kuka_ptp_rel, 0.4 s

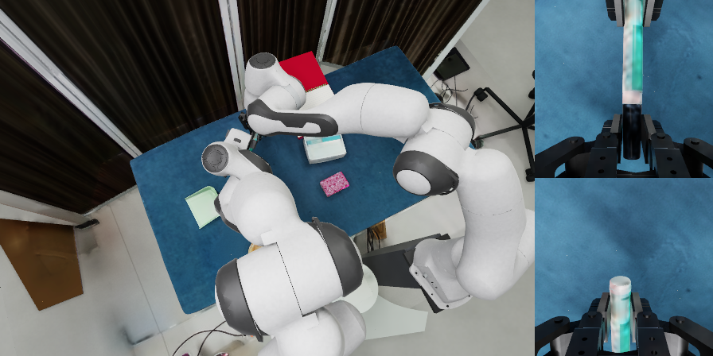R joints 19 47 14 -78 2 121 30, 617 131 96, -15 15 -98, -74 -68 1, 15. L joints 7 14 -11 -137 -39 163 35, 545 208 97, 24 -25 -94, -73 -69 -1, 15. Camera 169 281 1135, 27 -11 -96, -40 -92 0

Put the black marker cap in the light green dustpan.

R: PTP_REL {A1 -2.28, A2 -0.43, A3 -0.80, A4 -0.57, A5 0.68, A6 -0.01, A7 -2.25}
R: GRIP(0.0)
L: PTP_REL {A1 2.79, A2 -2.04, A3 0.02, A4 -2.94, A5 -3.12, A6 -0.10, A7 5.01}
L: GRIP(0.0)
